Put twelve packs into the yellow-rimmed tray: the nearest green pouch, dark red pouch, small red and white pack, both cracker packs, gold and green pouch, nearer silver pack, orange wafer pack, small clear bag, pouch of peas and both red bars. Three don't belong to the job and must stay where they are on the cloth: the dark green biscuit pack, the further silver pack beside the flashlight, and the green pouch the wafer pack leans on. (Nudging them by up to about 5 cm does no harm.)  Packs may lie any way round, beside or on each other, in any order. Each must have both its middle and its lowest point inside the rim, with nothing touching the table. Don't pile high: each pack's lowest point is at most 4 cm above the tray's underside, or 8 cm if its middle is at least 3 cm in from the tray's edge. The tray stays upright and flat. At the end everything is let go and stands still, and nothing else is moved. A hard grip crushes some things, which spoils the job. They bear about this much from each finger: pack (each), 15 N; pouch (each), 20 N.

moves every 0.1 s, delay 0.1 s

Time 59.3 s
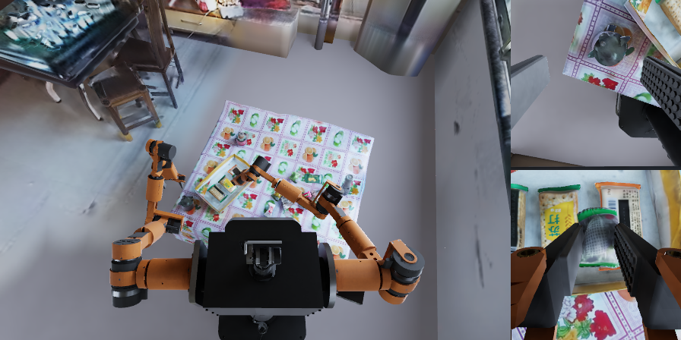C561 R461836422474586544574489567026e551765349 L391805393499600498600501501072e387778342

R499510499501500500500e492512485
R500510499e491514482
R500514498
R500515499
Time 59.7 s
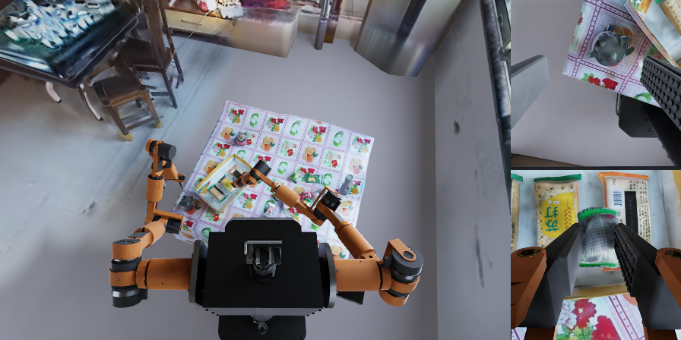C561 R461841421474586545574488567026e549768344 L391805393499600498600501501072e387778342

R500509500
R500506500e493504492
R500507500e493504491
R499505499499500500514
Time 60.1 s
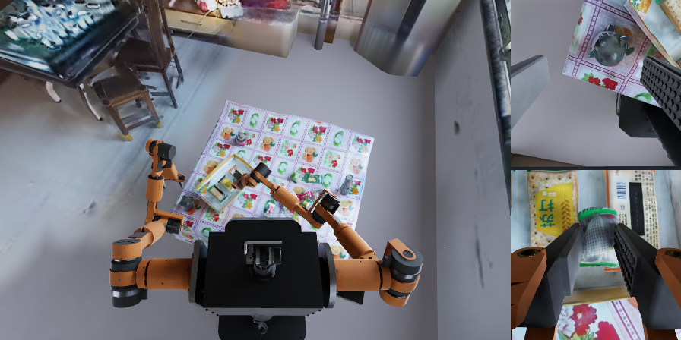C561 R461845421474586545574488567026e548770342 L391805393499600498600501501072e387778342

R500501500500500500509
R500500500500500500506
hold
hold
